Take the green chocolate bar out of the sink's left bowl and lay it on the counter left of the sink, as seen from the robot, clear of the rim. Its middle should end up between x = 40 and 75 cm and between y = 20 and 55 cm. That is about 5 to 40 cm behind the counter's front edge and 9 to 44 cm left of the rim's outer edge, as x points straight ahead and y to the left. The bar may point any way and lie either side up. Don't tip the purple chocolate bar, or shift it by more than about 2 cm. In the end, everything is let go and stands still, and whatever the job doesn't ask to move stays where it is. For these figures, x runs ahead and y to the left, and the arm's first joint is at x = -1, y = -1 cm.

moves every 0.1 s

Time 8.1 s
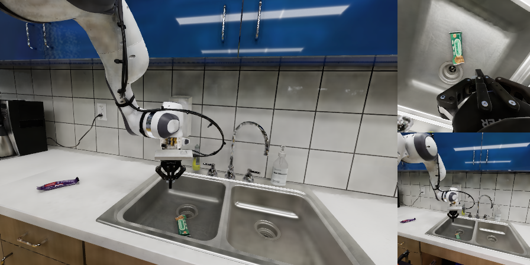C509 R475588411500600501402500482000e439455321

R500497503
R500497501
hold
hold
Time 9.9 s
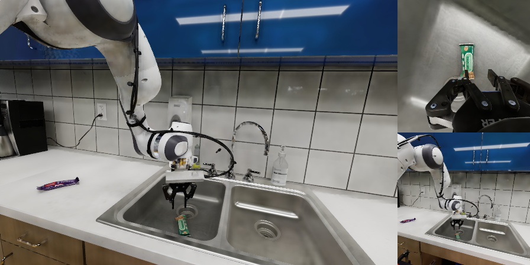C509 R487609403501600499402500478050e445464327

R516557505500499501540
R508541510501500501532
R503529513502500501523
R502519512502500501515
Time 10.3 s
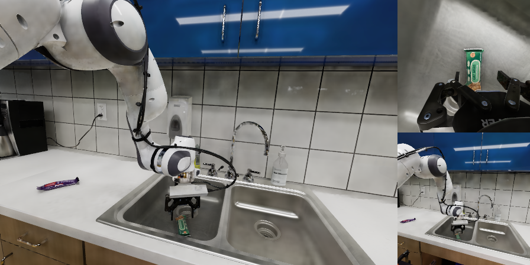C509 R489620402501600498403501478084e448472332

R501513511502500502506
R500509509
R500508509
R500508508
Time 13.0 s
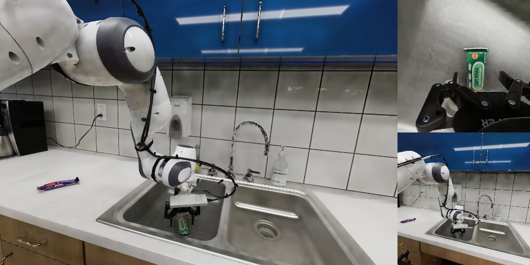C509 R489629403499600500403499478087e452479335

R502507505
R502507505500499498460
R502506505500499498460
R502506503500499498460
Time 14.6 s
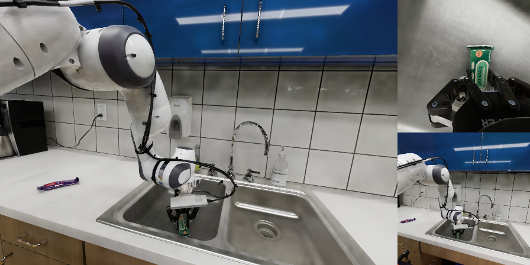C509 R490631405501600500403501477040e451481336

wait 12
R499486499
R499474500
R498449501
R496429501
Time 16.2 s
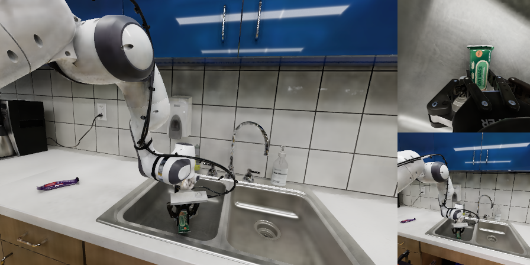C509 R490625406501600502403502477040e450476334

R489415501
R483408500
R470411504
R461417507497500501490
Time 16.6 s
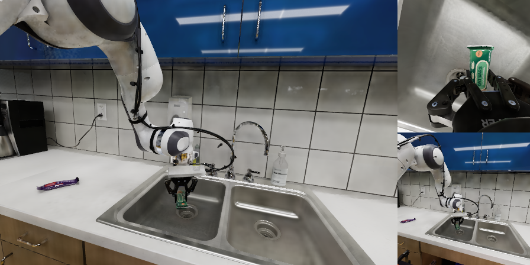C509 R485599410501600502403502477040e444462326

R448431513497500501490
R440444518
R432460523
R428472527
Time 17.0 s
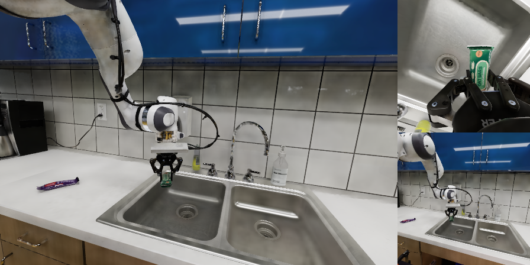C509 R466582416501600502403501477040e435453321

R426484531
R426491535
R427496538
R428499542
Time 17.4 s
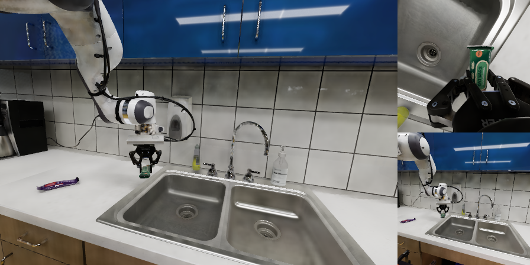C509 R442578425501600502403501477040e427453322

R429503545
R428505547
R428508548
R427510548
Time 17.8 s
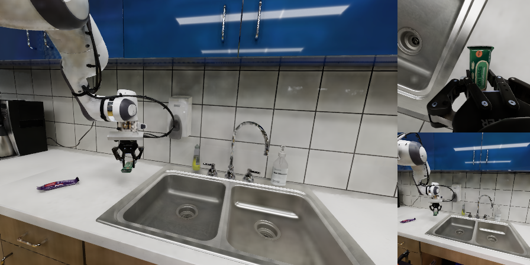C509 R419578435501600502403501477040e420458328

R430519548
R432527547
R447538541
R460546535
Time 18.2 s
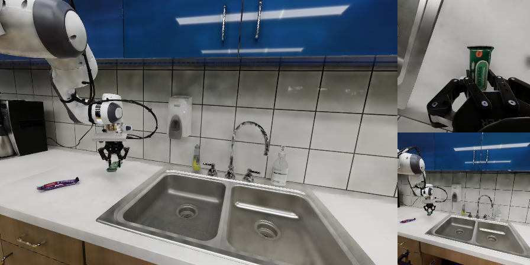C509 R398584444501600501403501476040e413469335

R478544526
R490539520
R497528516
R499519514
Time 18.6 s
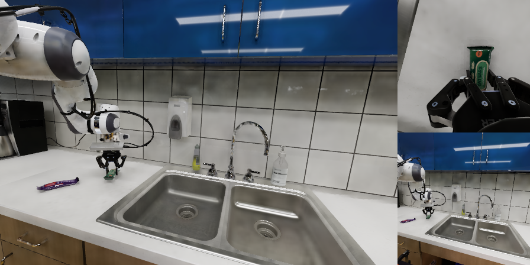C509 R394595447501600500403501477040e410478340

R499513513
R499509512
R499507511
R499506510
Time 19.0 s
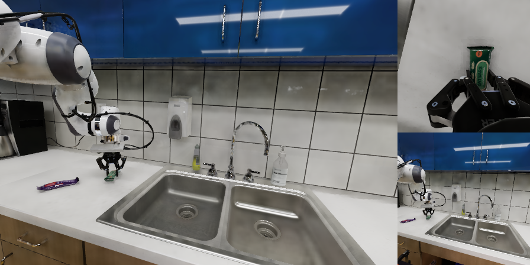C509 R394597448501600500403501477040e410480341

R499505510
R499505510
R499503509
R499501508
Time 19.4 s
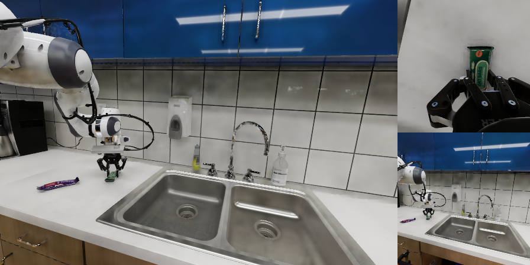C509 R394599449501600500403501477040e410482342

R499498505
R500498502
hold
R500498499
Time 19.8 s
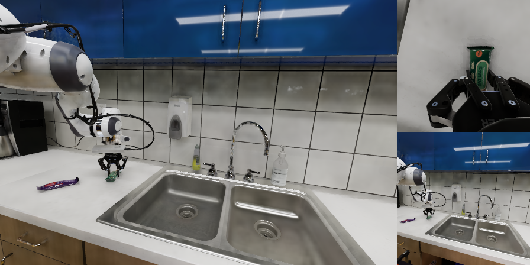C509 R394599451501600500403501477040e410483343

R499498498
R499499498
R499499498
R500499498
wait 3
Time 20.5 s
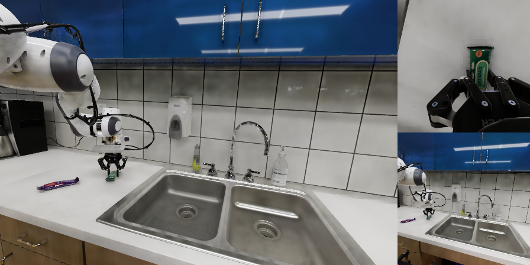C509 R394598451500600500403500477040e410483343

R500499498500500500540
R500499498500500500540
R500498498500500500540
R500497498500500500540
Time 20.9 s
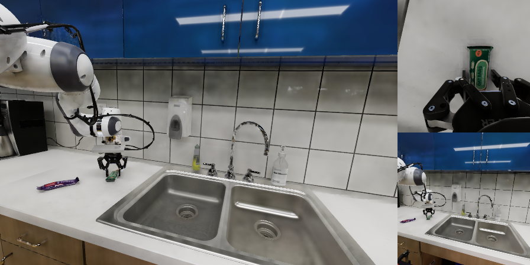C509 R394598451500600500403500477060e410483343

R500489498500500500531
R500481498500500500522
R500464498500500500513
R500450497500500500505
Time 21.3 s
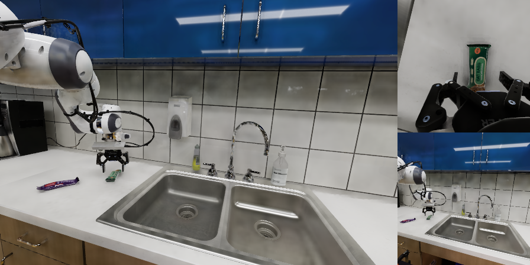C509 R394593451500600500403500477087e410481342

R500440496
R500436495
R500446494
R500457494
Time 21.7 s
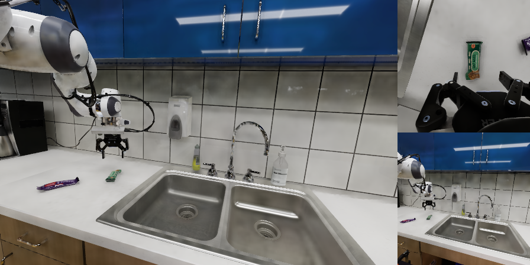C509 R394575452501600501403501477087e411473338

R500477494
R500491495
R500500496
R500503496
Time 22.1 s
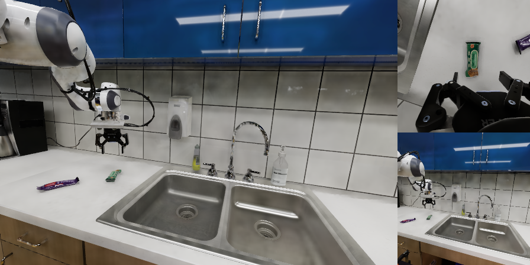C509 R394570451501600500403501477087e411471337

R499503497
R499502497
R499501498
hold
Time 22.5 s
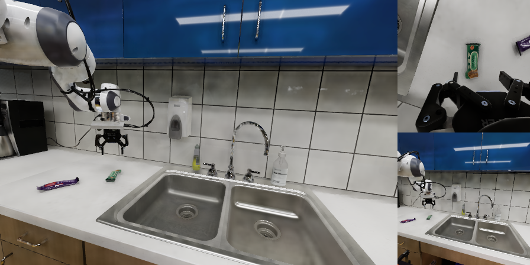C509 R394571450501600500403501477087e411471337

hold
hold
hold
hold
hold
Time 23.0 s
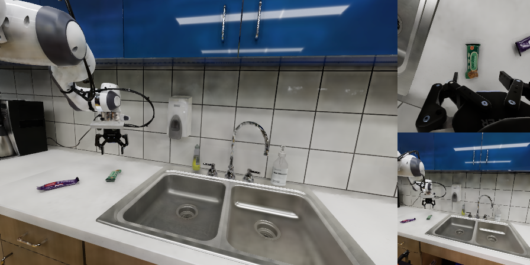C509 R394571450501600500403501477087e411470336

hold
hold
hold
hold
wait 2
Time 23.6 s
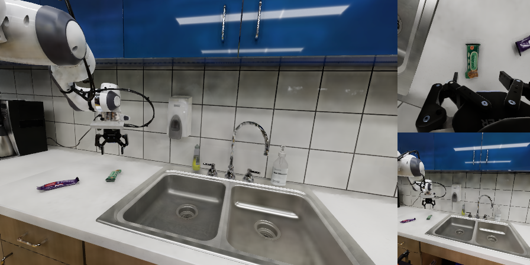C509 R394571450501600500403501477087e411470336

hold
hold
hold
hold
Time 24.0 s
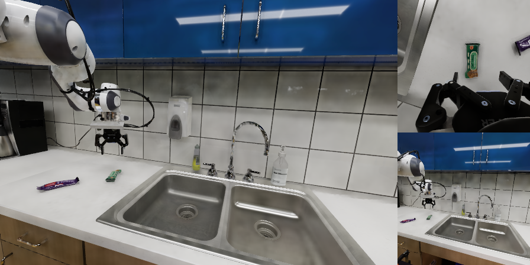C509 R394571450500600500403500477087e411470336

hold
hold
hold
hold
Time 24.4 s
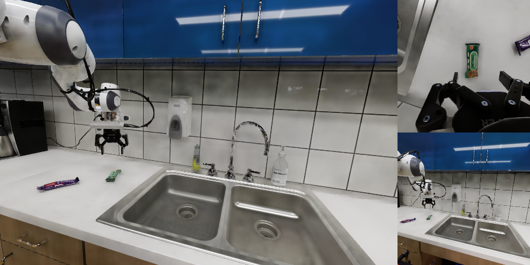C509 R394571450500600500403500477087e411470336

done
